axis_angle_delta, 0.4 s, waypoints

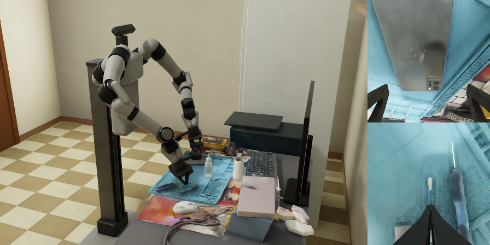R 421 -287 28, 20 27 -94, 80 -60 0, 1. L 396 -13 63, 22 9 -97, -35 94 0, 89. Camera 900 -1663 843, -31 89 -34, 94 33 0

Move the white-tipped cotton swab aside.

right position: 0.1 -0.4 -0.4; rotation: 0.25 0.02 -0.97 1.3; gripper: 0.0
left position: 0.4 -0.8 0.0; rotation: -0.16 -0.99 -0.01 1.1; gripper: 9.0
